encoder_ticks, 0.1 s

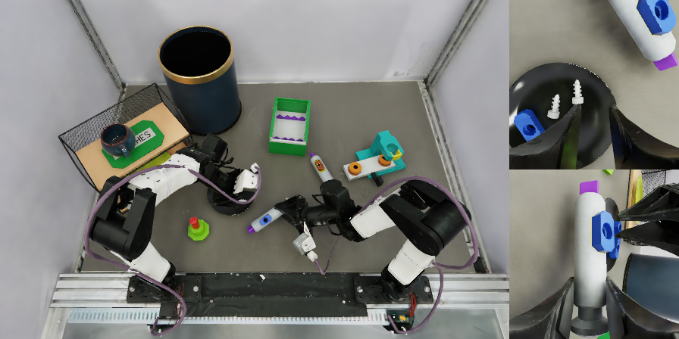R joints 38 96 19 46 -48 -99, 207 -12 51, -3 94 -35, 28 34 90, 32. L joints -25 93 55 -39 38 66, 243 112 58, -10 -63 -77, -99 10 4, 31. Camera -157 31 965, 48 3 -87, 1 -100 -3
2483,3146,2265,2566,1499,923,32,1761,3101,2670,1605,2478,2796,31

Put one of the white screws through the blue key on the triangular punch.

2483,3146,2265,2566,1499,923,0,1773,3076,2640,1690,2501,2749,31
